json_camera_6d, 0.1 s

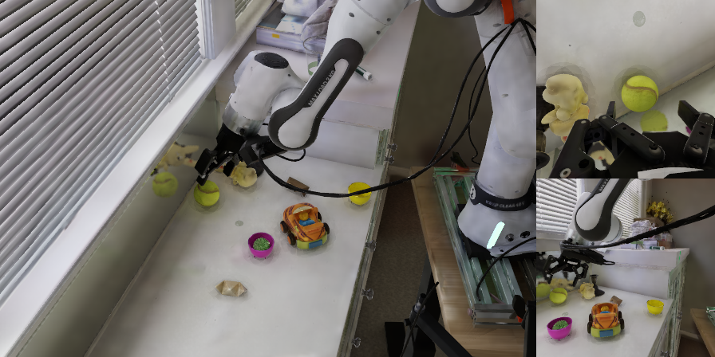R -132 1 1367, -41 71 57, -62 25 -75, 88. Camera 959, 0 -77 -64
{"arm": {"position": [-0.132, 0.001, 1.367], "rotation": [0.669, 0.661, -0.339, -0.620, 0.245, -0.745], "gripper": 0.088}}

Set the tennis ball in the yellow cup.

{"arm": {"position": [-0.134, 0.007, 1.371], "rotation": [0.670, 0.659, -0.341, -0.621, 0.247, -0.744], "gripper": 0.088}}
